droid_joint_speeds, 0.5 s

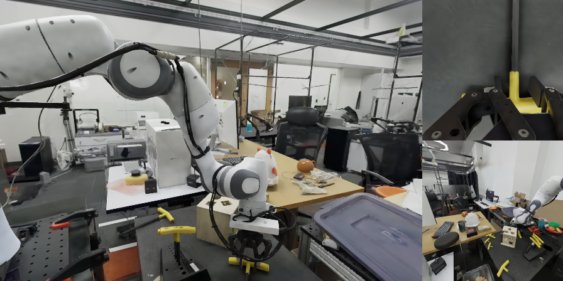R joints -9 70 -3 -81 -16 139 -40, 596 -164 16, -22 -17 -96, -65 76 2, 40. Camera 183 -544 547, 57 80 -21, 82 -58 0

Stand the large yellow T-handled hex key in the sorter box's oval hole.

[0.00, 0.00, 0.00, 0.00, 0.00, 0.00, 0.00, 1.00]
